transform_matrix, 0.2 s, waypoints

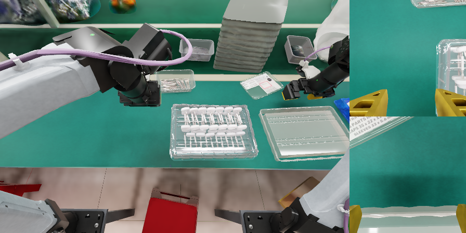R 432 -496 63, 15 0 -99, 5 -100 0, 89. L 329 86 187, 40 1 -91, 1 -100 0, 42. Camera 59 -6 560, 49 1 -87, 1 -100 0
right matrix: 0.988 0.047 0.147 0.432 0.047 -0.999 0.003 -0.496 0.147 0.004 -0.989 0.063; gripper: 0.089
left matrix: 0.915 0.007 0.404 0.329 0.005 -1.000 0.006 0.086 0.404 -0.003 -0.915 0.187; gripper: 0.042

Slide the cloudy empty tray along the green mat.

right matrix: 0.990 0.061 0.130 0.427 0.059 -0.998 0.013 -0.495 0.131 -0.005 -0.991 0.063
left gripper: 0.043
